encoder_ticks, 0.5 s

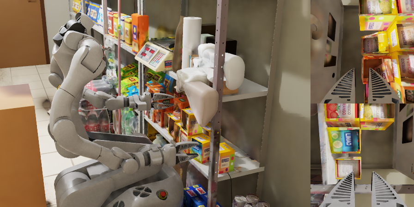R joints -113 -16 0 -102 -75 -3 -31, 438 -291 126, 100 2 0, 1 -1 100, 49. L joints 97 44 31 -122 63 29 17, 500 133 218, 97 -25 -1, -1 0 -100, 37. Camera -303 -1646 915, 35 87 -34, 93 -37 0
763,1869,2048,889,1198,2019,1693,49,3149,2551,2399,658,2762,2377,2240,37

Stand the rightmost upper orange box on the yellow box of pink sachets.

763,1869,2048,889,1198,2019,1693,50,3195,2586,2374,601,2764,2396,2230,50
